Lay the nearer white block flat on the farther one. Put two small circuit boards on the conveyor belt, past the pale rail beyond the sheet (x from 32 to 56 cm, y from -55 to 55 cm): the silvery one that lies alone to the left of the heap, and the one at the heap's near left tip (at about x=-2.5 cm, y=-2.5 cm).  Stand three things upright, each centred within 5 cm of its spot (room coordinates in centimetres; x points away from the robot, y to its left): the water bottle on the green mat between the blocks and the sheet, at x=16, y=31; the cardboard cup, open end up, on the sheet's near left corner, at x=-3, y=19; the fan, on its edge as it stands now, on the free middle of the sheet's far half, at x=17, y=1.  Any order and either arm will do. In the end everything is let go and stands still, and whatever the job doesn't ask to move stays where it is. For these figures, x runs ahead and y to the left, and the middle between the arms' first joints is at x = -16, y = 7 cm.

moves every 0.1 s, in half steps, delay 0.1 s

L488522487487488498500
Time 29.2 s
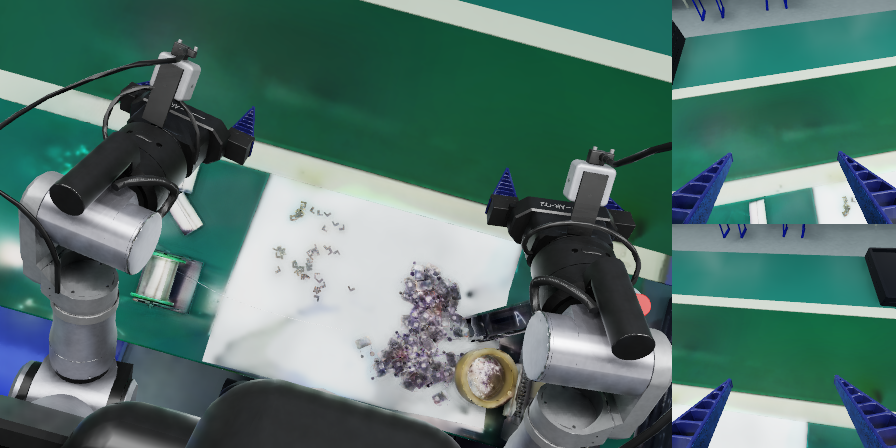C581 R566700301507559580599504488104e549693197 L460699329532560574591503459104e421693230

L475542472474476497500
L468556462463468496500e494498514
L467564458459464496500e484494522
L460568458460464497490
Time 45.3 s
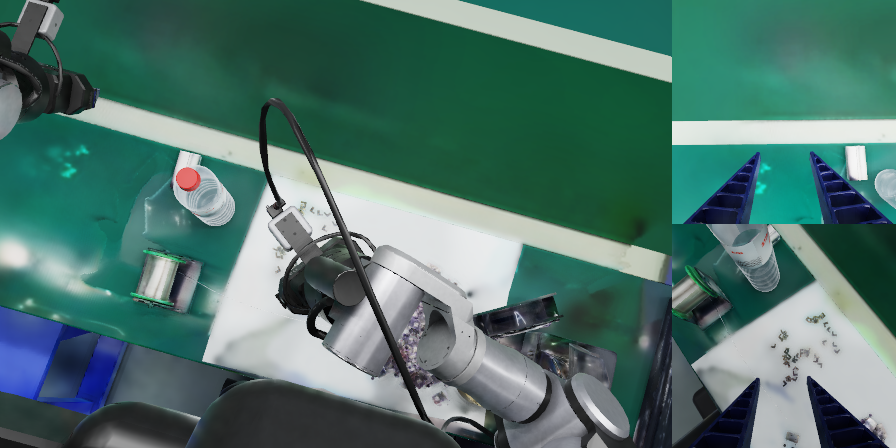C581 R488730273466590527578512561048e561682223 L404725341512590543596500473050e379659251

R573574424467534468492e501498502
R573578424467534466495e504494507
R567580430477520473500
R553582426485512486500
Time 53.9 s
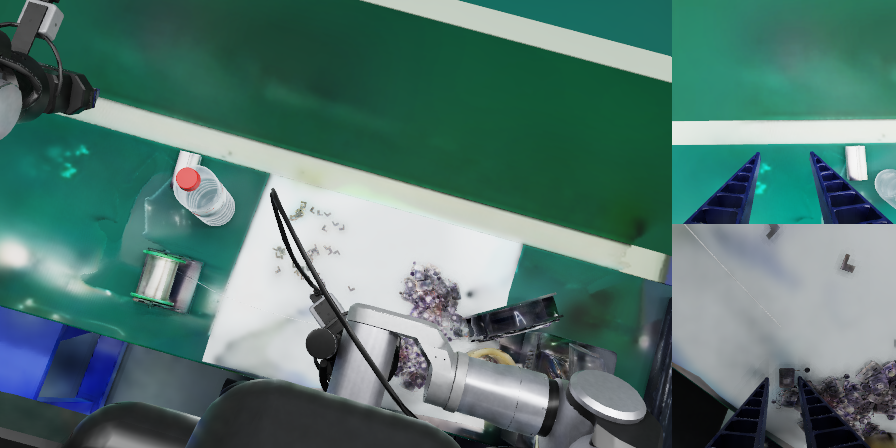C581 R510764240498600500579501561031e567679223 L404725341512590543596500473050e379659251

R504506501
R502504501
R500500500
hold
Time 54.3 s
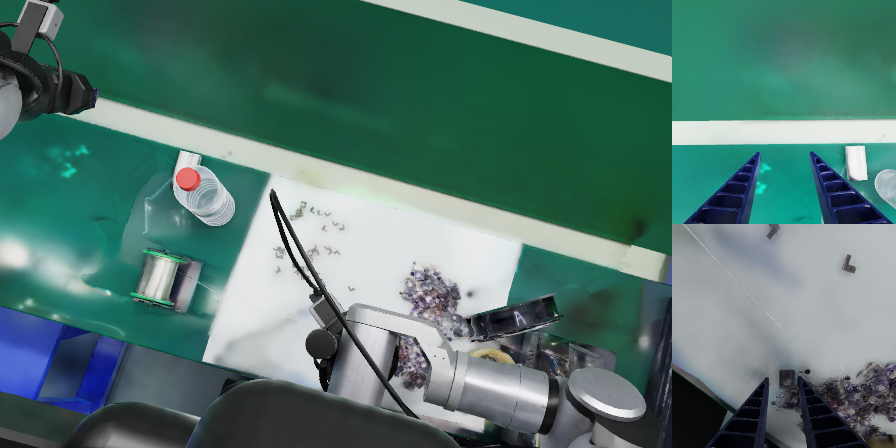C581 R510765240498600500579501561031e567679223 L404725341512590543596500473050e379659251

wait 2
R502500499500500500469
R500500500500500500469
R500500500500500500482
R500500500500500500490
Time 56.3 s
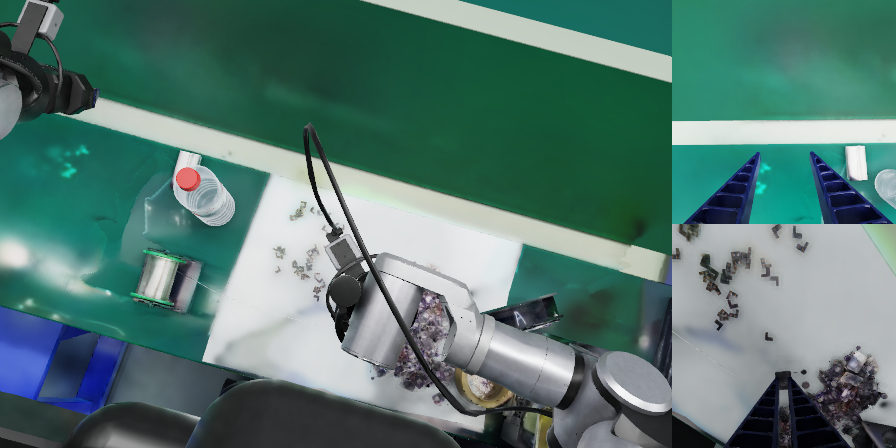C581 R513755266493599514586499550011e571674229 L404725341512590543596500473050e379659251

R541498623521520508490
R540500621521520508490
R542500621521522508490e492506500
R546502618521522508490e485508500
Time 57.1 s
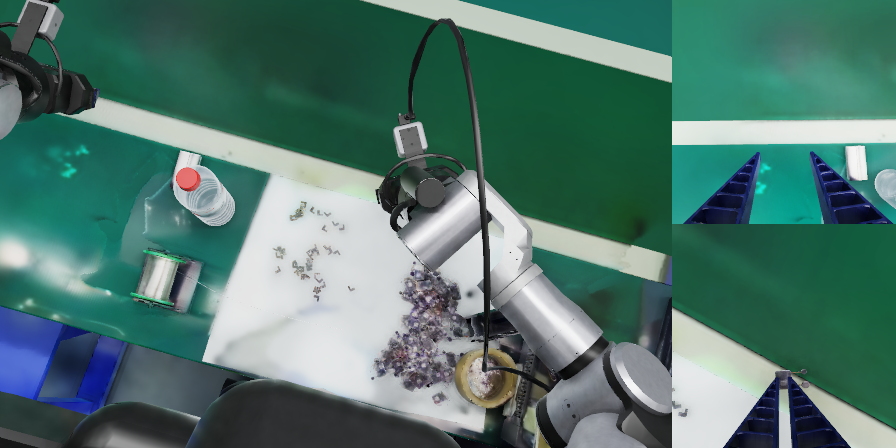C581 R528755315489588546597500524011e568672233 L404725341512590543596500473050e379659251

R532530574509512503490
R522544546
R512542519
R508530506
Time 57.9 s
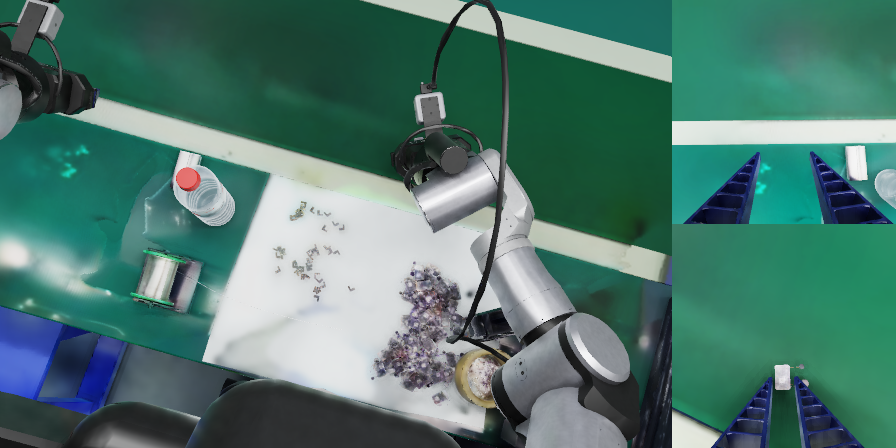C581 R534764330490585553599501517025e557671240 L404725341512590543596500473050e379659251

hold
hold
hold
R497474490498502501500
R497446482496506501500
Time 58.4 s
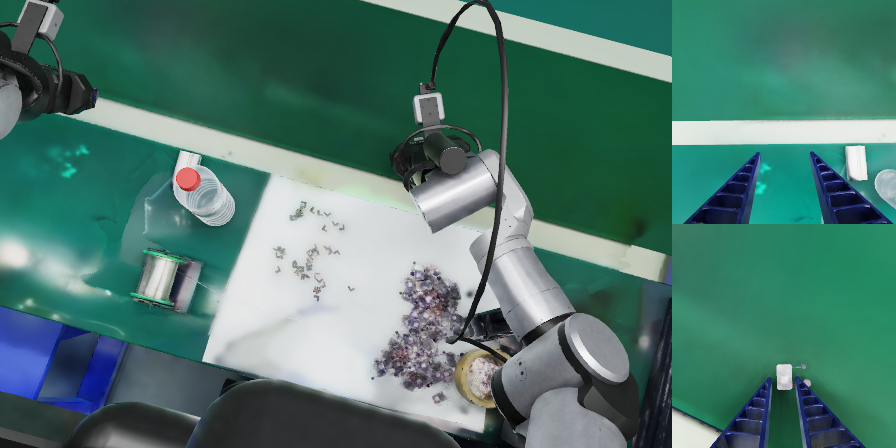C581 R534764329490585552599501516026e558672239 L404725341512590543596500473050e379659251

R485434450490522507500
R475438416483538511500
R467462389479544515500
R466482381479546515500
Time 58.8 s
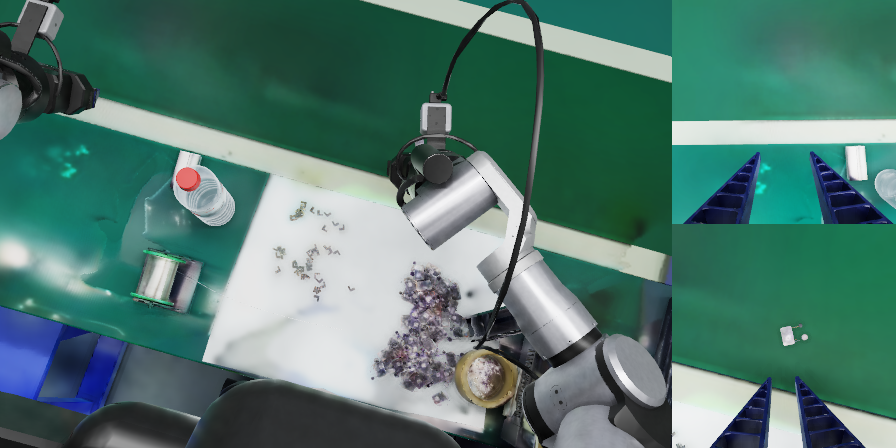C581 R532753316496589545600507495026e566673233 L404725341512590543596500473050e379659251

R470496373479546513505e495544441
R469496376479546513505e488544439
R464496373477548515506
R469494376477548515500
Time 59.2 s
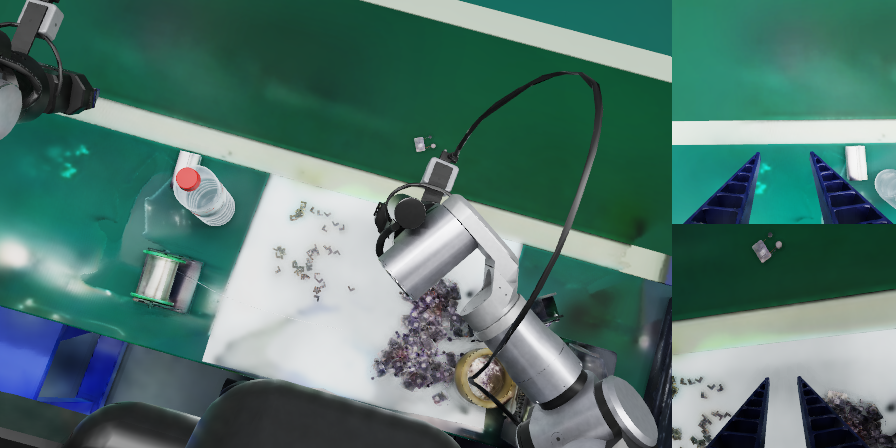C581 R527752290501595530590512459031e566680222 L404725341512590543596500473050e379659251

R469496376477548515505
R469496376477548513500
R469496374477546513500
R469496374479548515500
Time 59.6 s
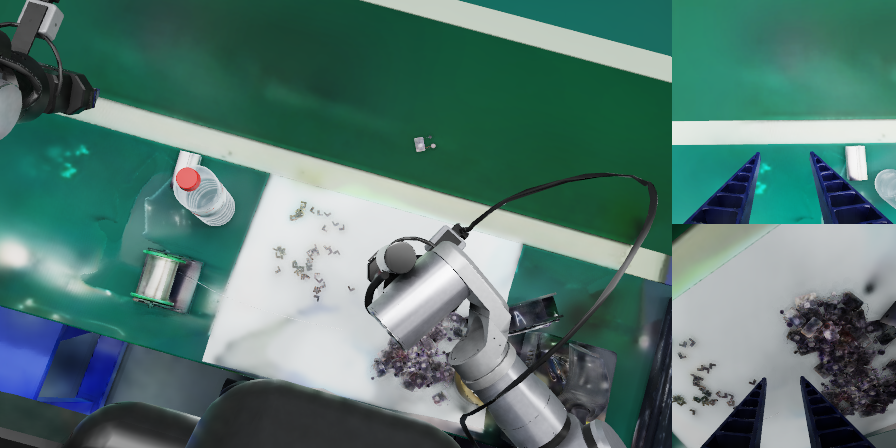C581 R521751264500599513569509428036e564686209 L404725341512590543596500473050e379659251

R474510376479548513500
R475524380477546513500e500506415
R484538413484530509500e512496436
R495548441493512504500
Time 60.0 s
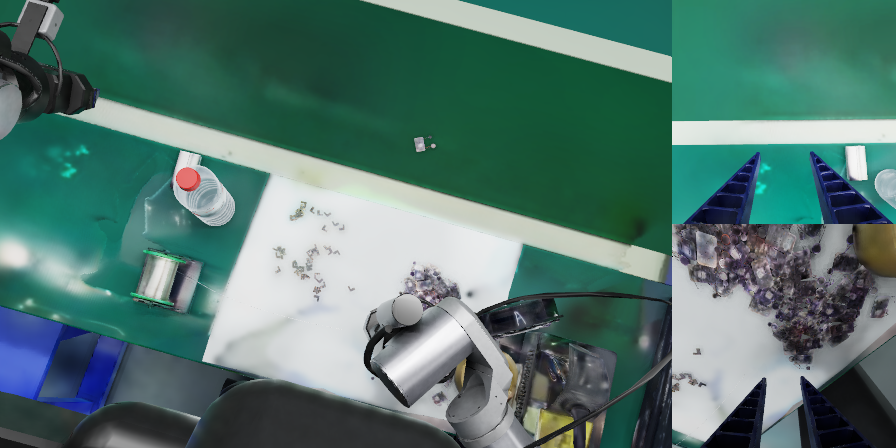C581 R516754241493600499541502409036e562689193 L404725341512590543596500473050e379659251

R500530471
R502510487
hold
hold
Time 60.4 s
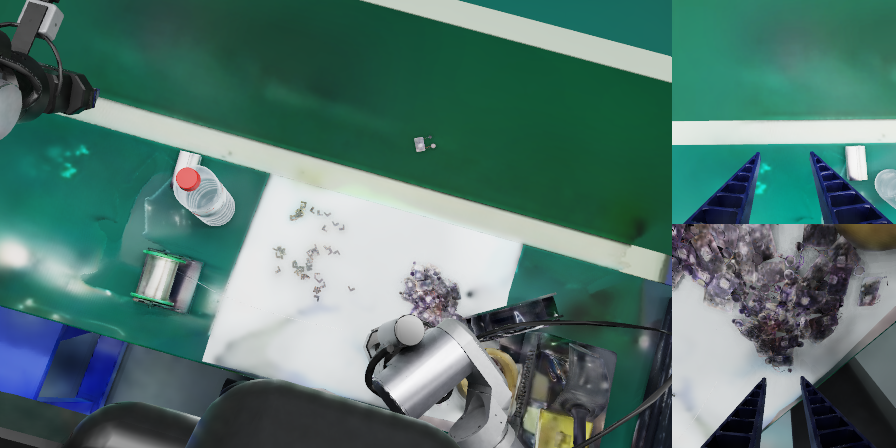C581 R515759235491600497538501408036e563689187 L404725341512590543596500473050e379659251

R501504504502496499500
R503510503502494499500
R504510501500494500500
R505510503499494498500e515494516
R503510503500494500500e516494520
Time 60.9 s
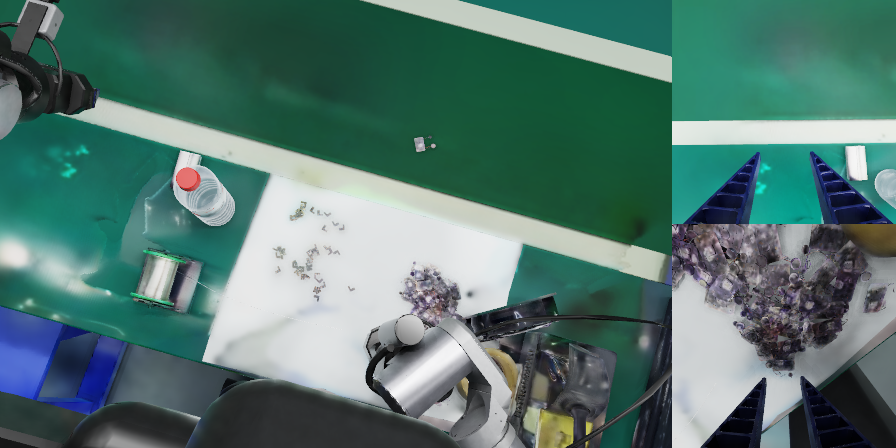C581 R516761236492600498541501409036e564688188 L404725341512590543596500473050e379659251

R503510503500494500500
R502510501
R501512502
R500510500
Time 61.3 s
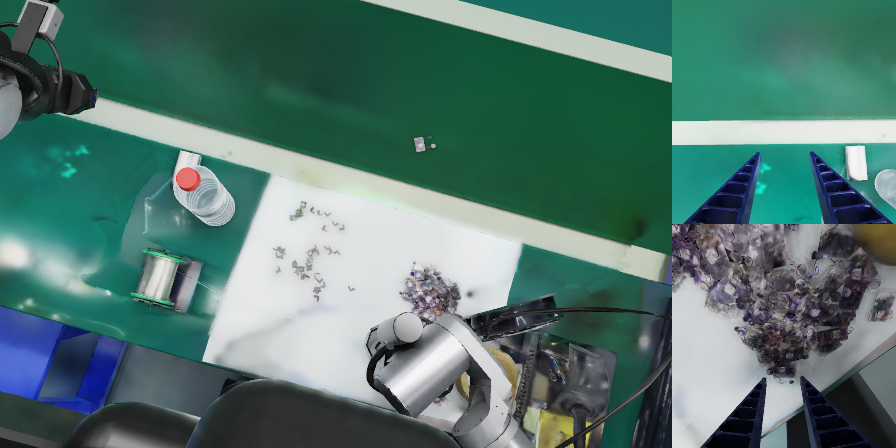C581 R516763236492600497544501410036e566688190 L404725341512590543596500473050e379659251

R500506500e510496512
R500504500e512496511
R502504501
R500504500
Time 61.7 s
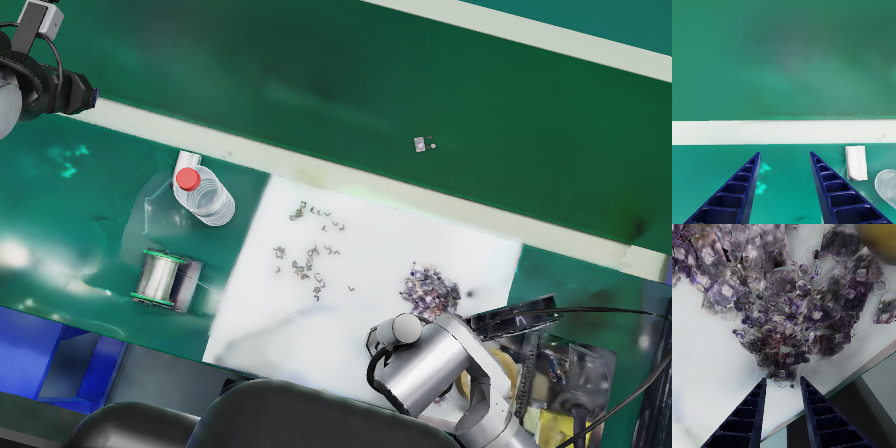C581 R516764236492600497544501410036e567687191 L404725341512590543596500473050e379659251

R500504500
R500504500
R500504500
R500504500
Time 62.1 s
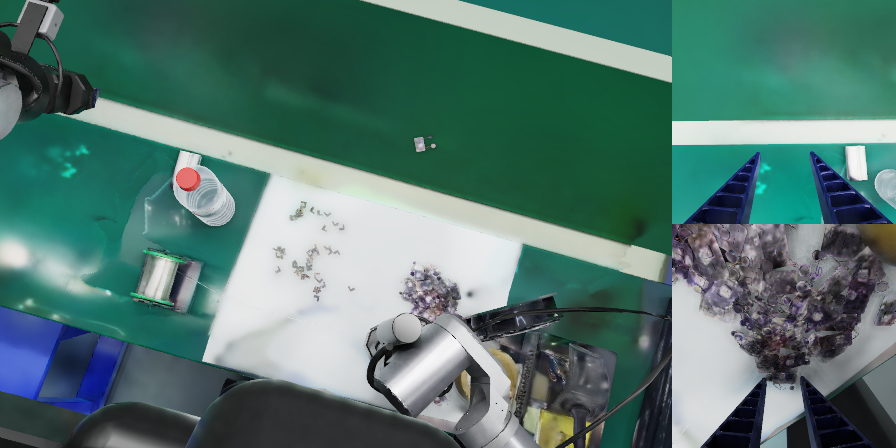C581 R516764236492600497544501410036e567687191 L404725341512590543596500473050e379659251

R500506500e507496510
R500500500
hold
hold
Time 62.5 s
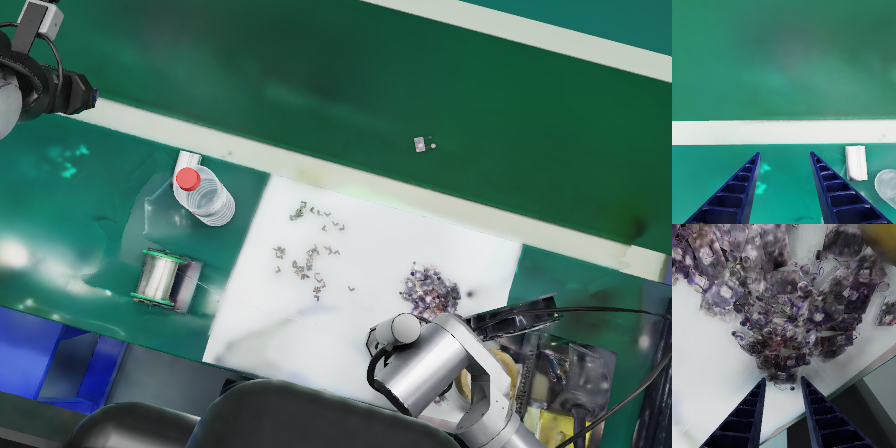C581 R516764236492600497544501410037e568687192 L404725341512590543596500473050e379659251

hold
R500500500500500500463
R500500500500500500463
R501500502500500500477
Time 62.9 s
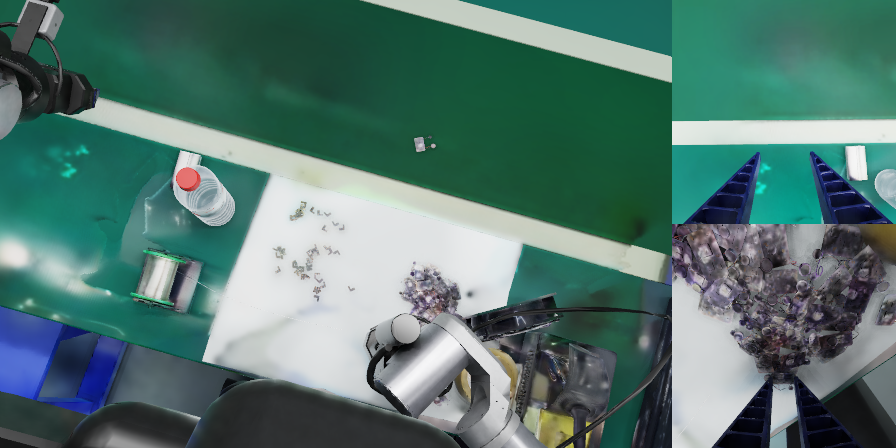C581 R516764236492600497544501410022e568687192 L404725341512590543596500473050e379659251

R501500502500500500480
R500500500500500500480
R500500500500500500480
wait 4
R490474503
R480448504
R477448557510482497490
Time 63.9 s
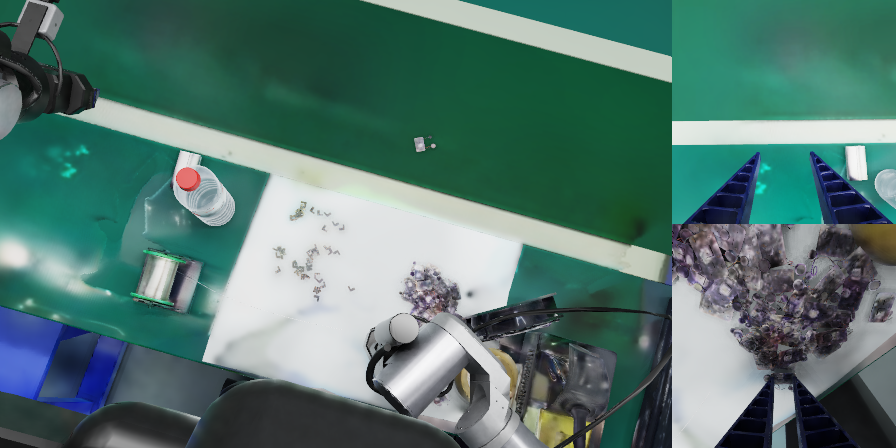C581 R516762236492600496544500410021e568686195 L404725341512590543596500473050e379659251

R485464603519466492490
R499480630524456489490
R510492631525452486490e500474598
R527498632525452486490
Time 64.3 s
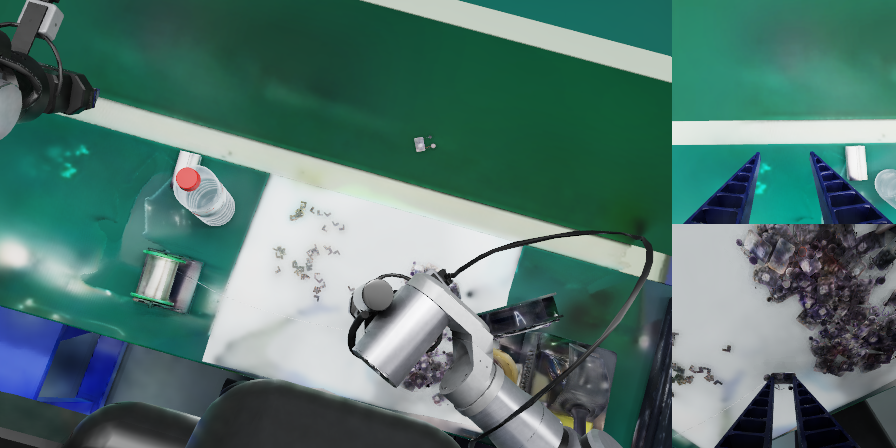C581 R513755256497600508565508425021e566685209 L404725341512590543596500473050e379659251

R538498628525450486490
R556500623525452486490
R561500620525452486490
R570502615525454486490
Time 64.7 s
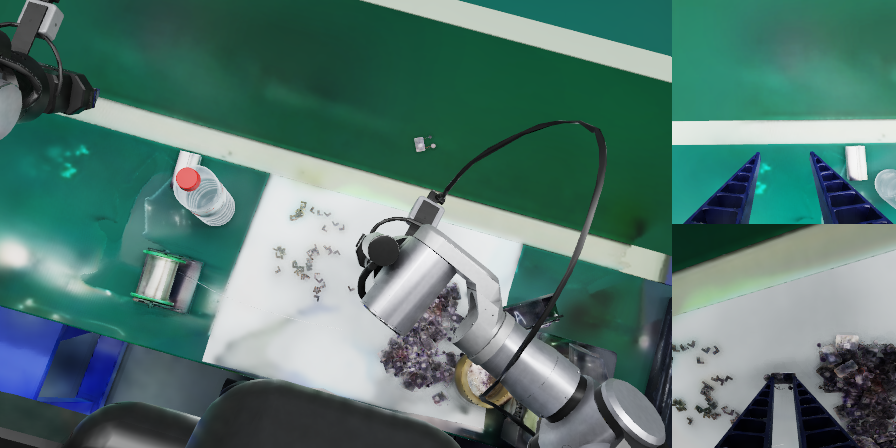C581 R521755282499596526589513456021e569678222 L404725341512590543596500473050e379659251

R571502612525454486490e522474516
R575502611525452486490e519478513
R573500612525454486490
R577504611523456487490
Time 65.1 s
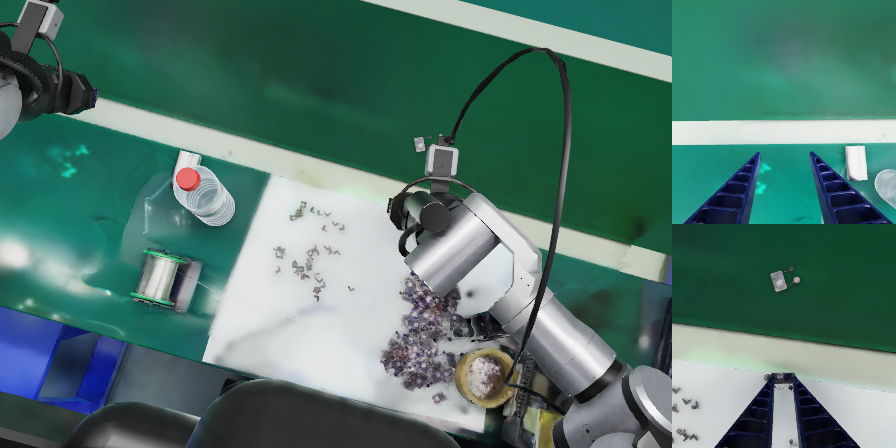C581 R534755305495590543599509493021e574673227 L404725341512590543596500473050e379659251

R576508609523456487490
R563528579514478492490
R545548551
R515548521
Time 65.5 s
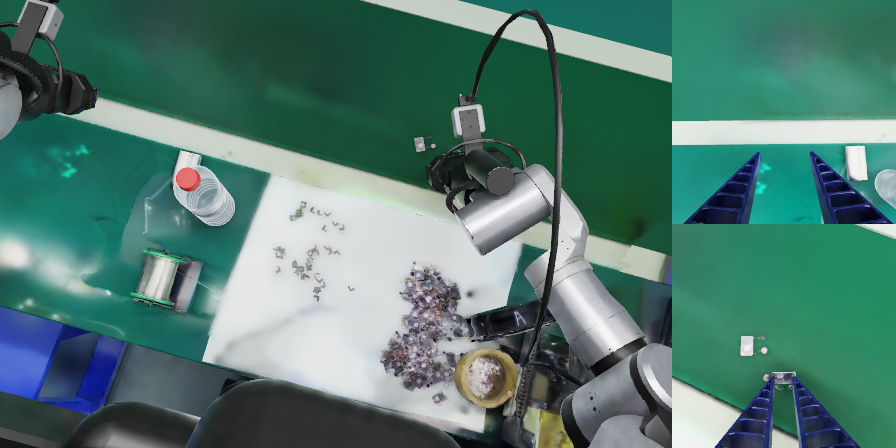C581 R547759324489584553598502518021e574668233 L404725341512590543596500473050e379659251

R513532509
R504518501499500498516
R498506501500500500516
R499504498498500501513
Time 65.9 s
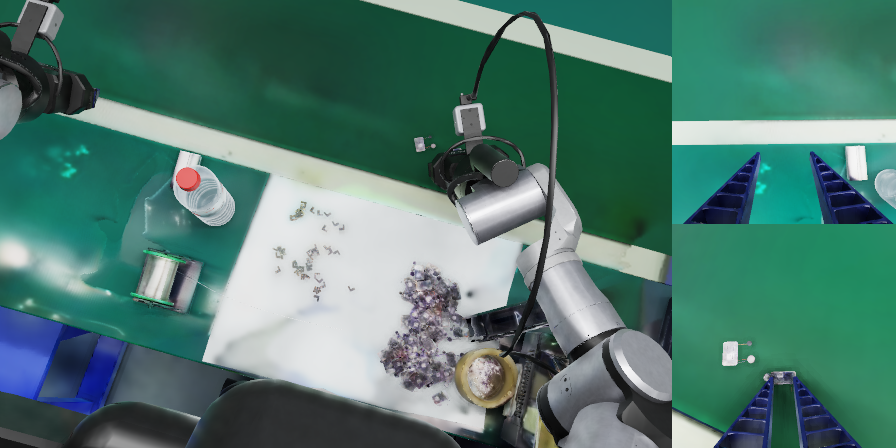C581 R549764326490584553599501517028e568669236 L404725341512590543596500473050e379659251

hold
hold
hold
hold
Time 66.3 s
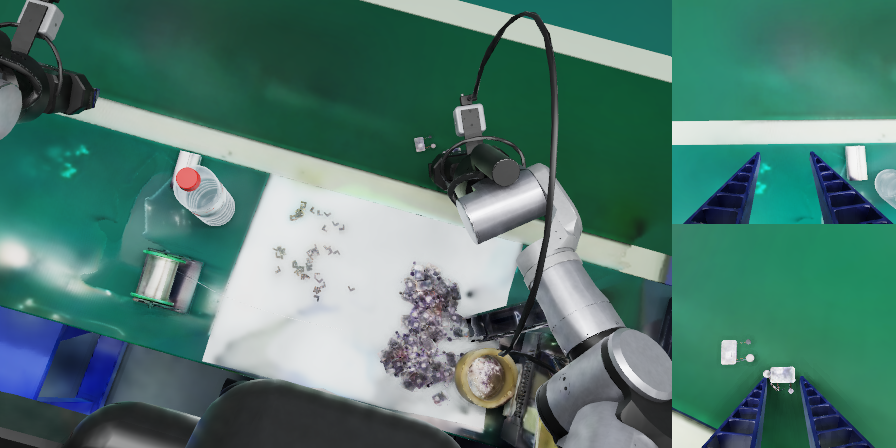C581 R549765326490585552599501517035e569669236 L404725341512590543596500473050e379659251

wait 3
R498470494
R501442489
R500416485498476494500
R496408480495452489500
R501402477494444487500
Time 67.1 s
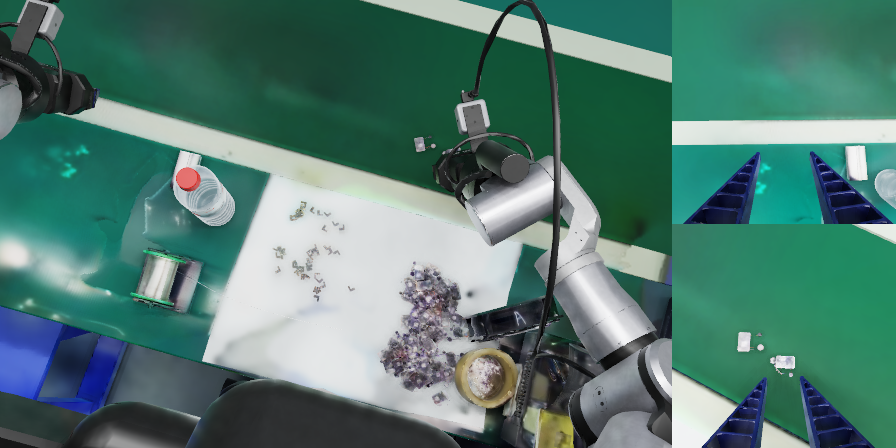C581 R549753322486586549596499528035e577664234 L404725341512590543596500473050e379659251

R503406470494444485500
R509414453494444485512
R508420443492444488512
R516438426492444486515e541460471
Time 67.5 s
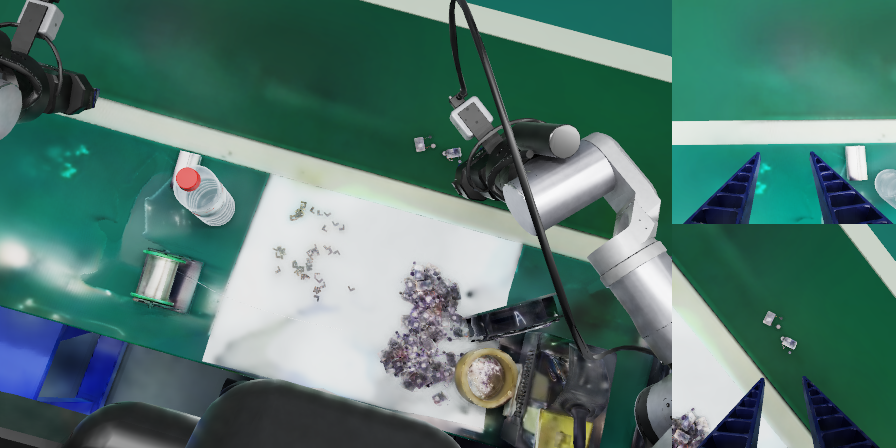C581 R550734314477590536576493565043e588651232 L404725341512590543596500473050e379659251

R518448420494444485509e539468463
R519470409492444488513
R522482406492444488509
R525498401490444486513
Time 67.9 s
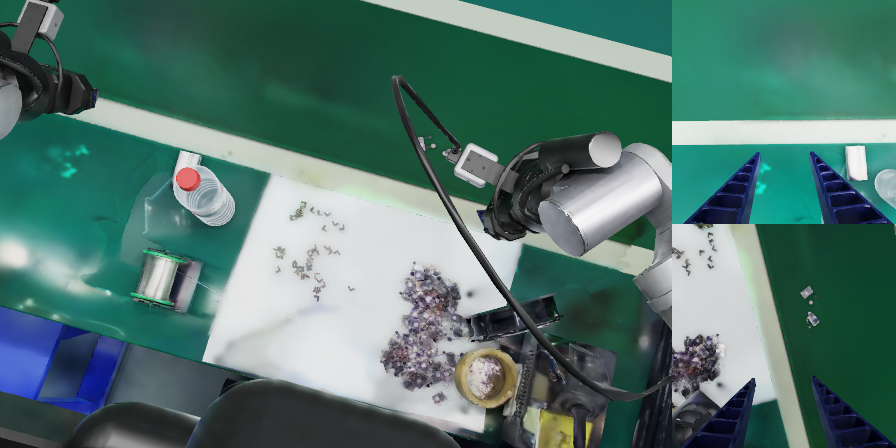C581 R554725297475594521542491590060e596644226 L404725341512590543596500473050e379659251

R524506399490444486509
R523510397490444486512
R524510399492444486508
R522510398490444486500
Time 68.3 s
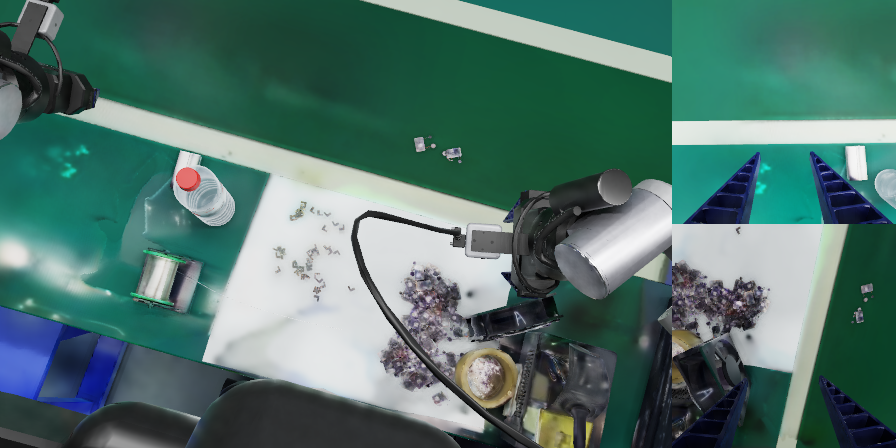C581 R559726277479598505501495600075e601638218 L404725341512590543596500473050e379659251

R524510399490446486500
R521508410493470492500
R519506423499492498500
R508506456
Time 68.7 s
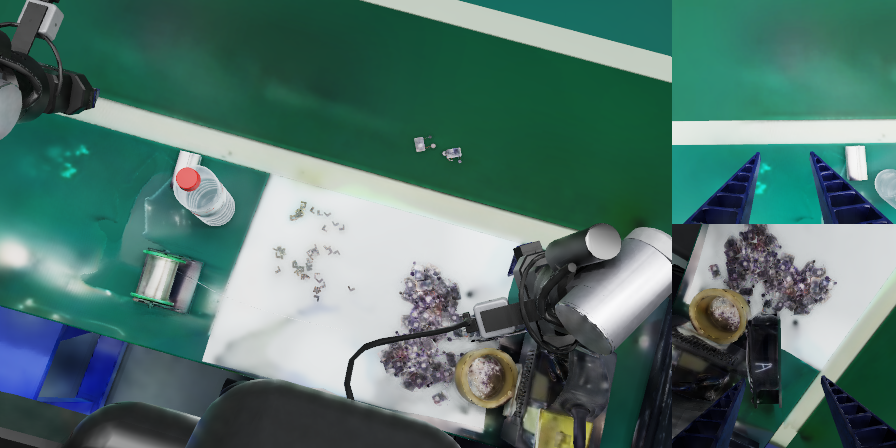C581 R564727259487599495472501596078e604632211 L404725341512590543596500473050e379659251

R501504483
hold
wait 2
R504522499
R506542500500504500500
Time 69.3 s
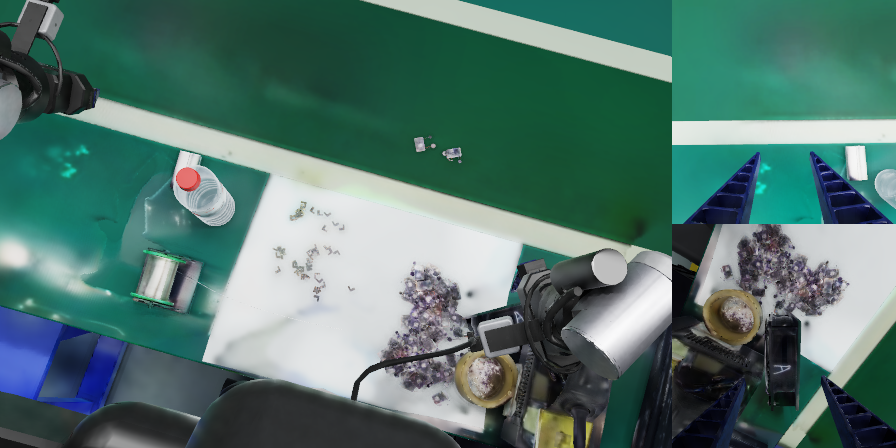C581 R565728255486599496472500596078e605631208 L404725341512590543596500473050e379659251

R507560494
R505566496498504499500
R505556494
R503542495
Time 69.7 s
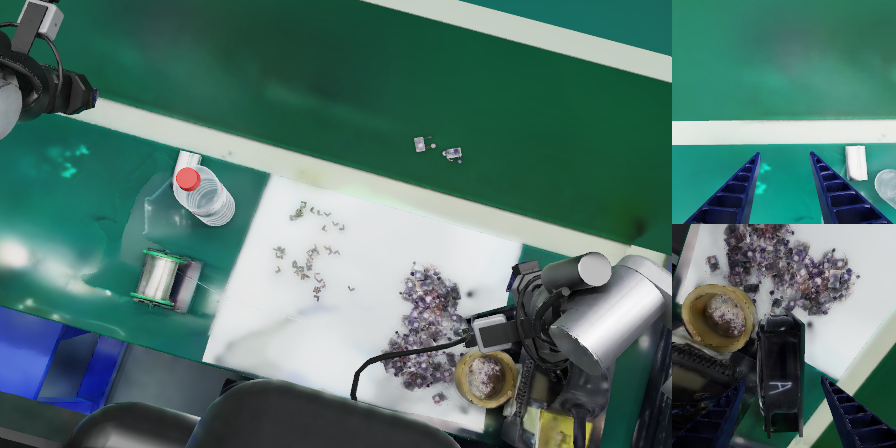C581 R566739255487599496474501597078e604636209 L404725341512590543596500473050e379659251

R503522497500500500460e498500509
R501508496500500500460e500492506
R504500501500500500460
R502500499500500500460
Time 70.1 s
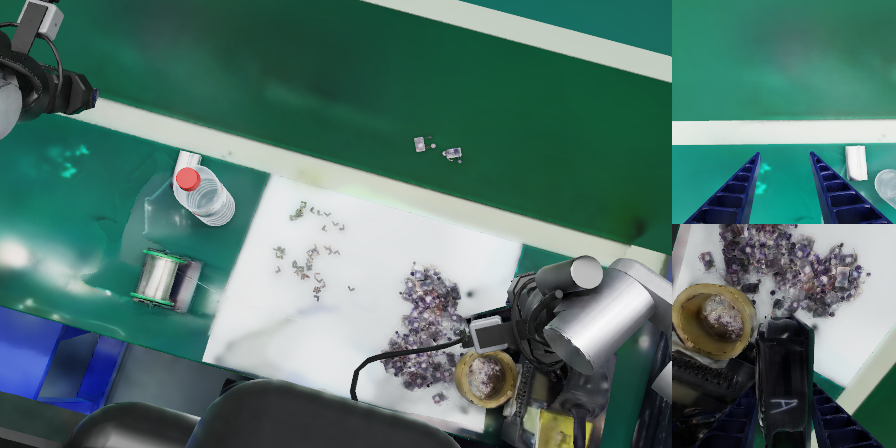C581 R566743255486599495474501597045e604638210 L404725341512590543596500473050e379659251

R502500499500502500460
R502500499500502500460
R500500500500500500460
hold
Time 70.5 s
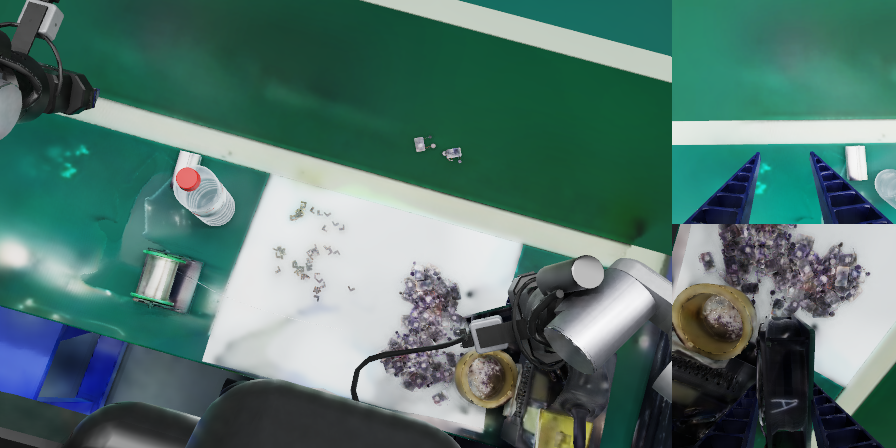C581 R566743255486599495475501597045e604638210 L404725341512590543596500473050e379659251

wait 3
R499476504
R499452511
R490454557502510499460
R483472597502520499460
